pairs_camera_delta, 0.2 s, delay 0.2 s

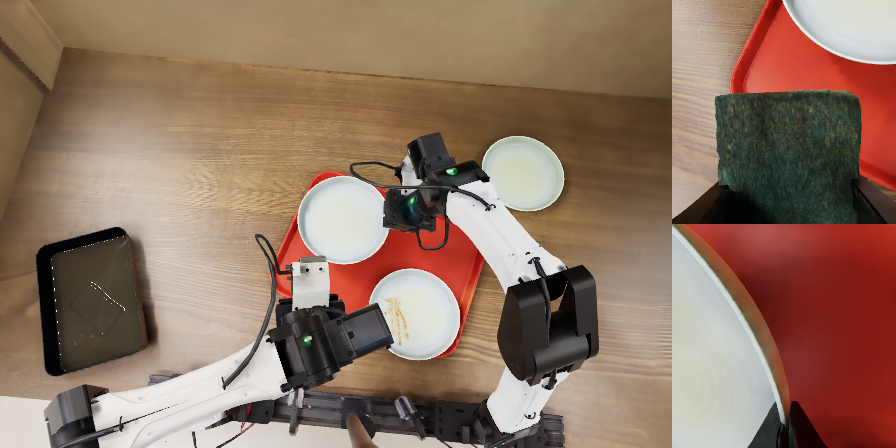R 103 -2 880, -41 26 87, 91 18 37, 3. L -45 130 736, -11 -21 97, 99 -8 10, 45. Camera 924, 1 -31 -95

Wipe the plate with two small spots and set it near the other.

R: position x=+57 y=+18 z=-3 rotation rx=-0.2 ry=+0.7 rz=+2.0 grip=-3 | L: rotation rx=-0.1 ry=+0.0 rz=-0.1 grip=-10
